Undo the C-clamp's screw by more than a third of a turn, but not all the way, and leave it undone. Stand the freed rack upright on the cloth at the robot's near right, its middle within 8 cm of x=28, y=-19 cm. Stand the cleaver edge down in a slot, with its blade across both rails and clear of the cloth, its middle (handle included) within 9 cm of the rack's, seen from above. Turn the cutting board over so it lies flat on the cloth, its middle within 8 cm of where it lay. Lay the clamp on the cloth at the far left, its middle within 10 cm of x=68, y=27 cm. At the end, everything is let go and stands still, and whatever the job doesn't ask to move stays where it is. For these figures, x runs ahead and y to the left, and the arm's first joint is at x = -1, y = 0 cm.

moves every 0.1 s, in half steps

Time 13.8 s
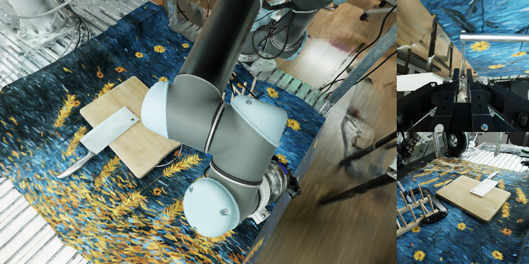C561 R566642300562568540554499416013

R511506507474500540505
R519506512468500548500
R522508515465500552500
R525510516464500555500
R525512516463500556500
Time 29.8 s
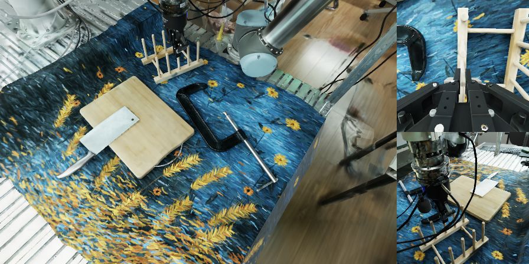C561 R484639405501600499554499416010

R500496500501500502517
R500486500500500500516
R500478500500500500505
R500452500500500500518
R500430500500500500518
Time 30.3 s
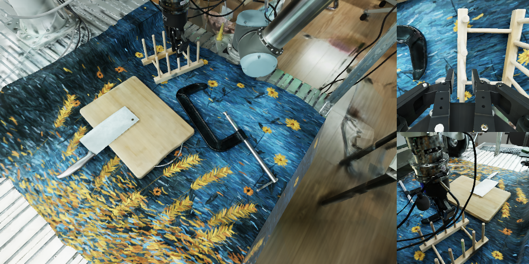C561 R484636405500600500554500416031

R500416500500500500526
R500408500500500500524
R500430500500500500516
R500452500500500500512
R500472500
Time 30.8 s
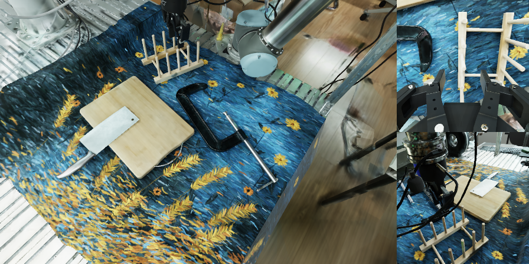C561 R484625405500600500554500416056

R500486500
R500492500
hold
hold
hold
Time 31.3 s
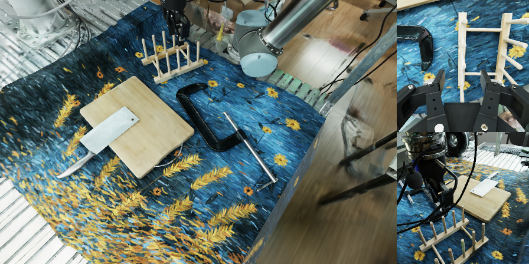C561 R484624405500600500554500416056

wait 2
R500504500
R500504496500502500500
R500506491500506500500
R498506485500510500500
R496508477500516500500
R497508470500522500500
R495512464500526500500
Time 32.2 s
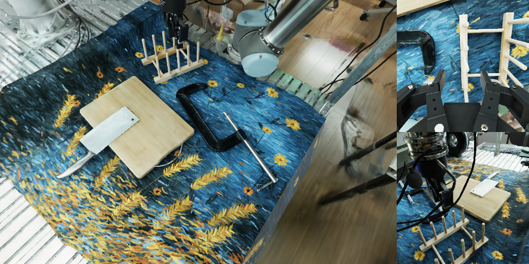C561 R484624403500600500550500413056

R496512456499532498500
R496514449499536498500
R497516442499540498500
R497518435500544500500
R499520429500546500500
